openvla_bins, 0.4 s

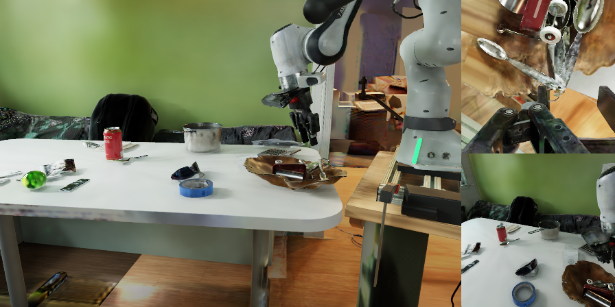R 246 -39 1055, 29 92 27, -28 -19 94, 51. Camera 352, 0 -97 -25

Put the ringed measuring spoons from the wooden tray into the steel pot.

138 128 128 130 133 129 144
